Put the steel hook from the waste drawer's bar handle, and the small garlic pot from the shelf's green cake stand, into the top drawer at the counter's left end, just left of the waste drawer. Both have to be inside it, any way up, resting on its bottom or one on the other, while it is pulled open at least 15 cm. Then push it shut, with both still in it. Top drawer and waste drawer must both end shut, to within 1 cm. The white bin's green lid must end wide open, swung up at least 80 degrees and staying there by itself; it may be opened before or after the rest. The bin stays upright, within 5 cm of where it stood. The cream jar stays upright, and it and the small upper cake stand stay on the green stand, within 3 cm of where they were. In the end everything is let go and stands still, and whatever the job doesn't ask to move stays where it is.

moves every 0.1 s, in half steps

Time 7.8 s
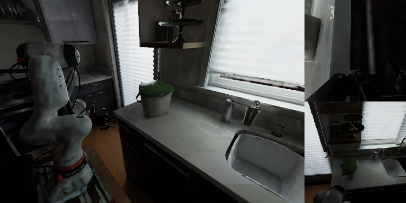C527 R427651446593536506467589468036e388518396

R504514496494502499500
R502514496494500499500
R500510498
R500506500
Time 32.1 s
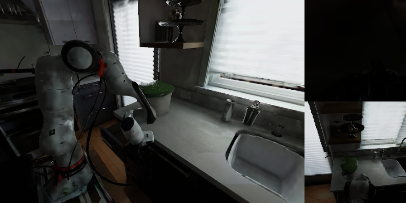C527 R492673395524592529423500564005e431516374

R474448479496496504495
R467444472493494505495
R458428477485488508496
R452410483479484510495
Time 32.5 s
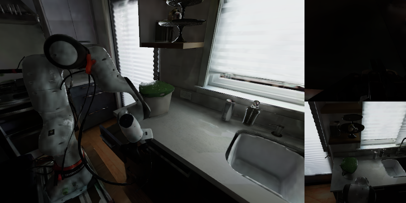C527 R489666391520594528420499560005e422511369

R447384502470476513495e301462426
R440360516464470514495e259476440
R420354536460466516495e241492454
R421378526462474514495e272500467
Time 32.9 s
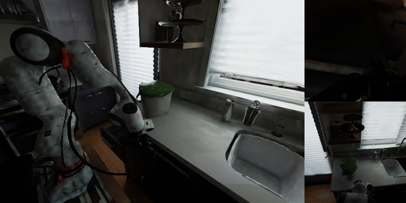C527 R485655397511596526413497549005e405508362

R403382522454474513496e269514479
R397412519457482507495e300524487
R403442526466490502496
R414468535476494499496
